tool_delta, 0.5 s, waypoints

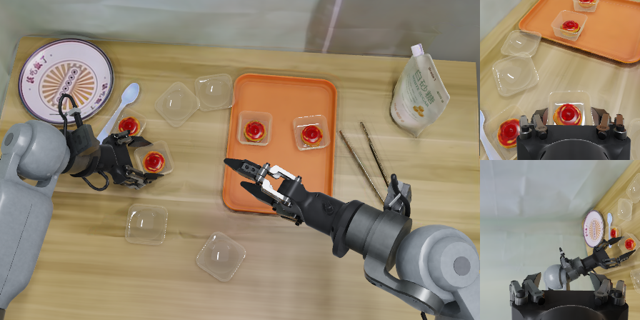R -4 883 252, -81 33 48, 29 94 -16, 79. L -169 1195 370, 58 79 22, 35 0 -94, 68. Camera 1223, 0 96 30, 100 0 0

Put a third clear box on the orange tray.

R501501500500500500501 L510500488500500500497
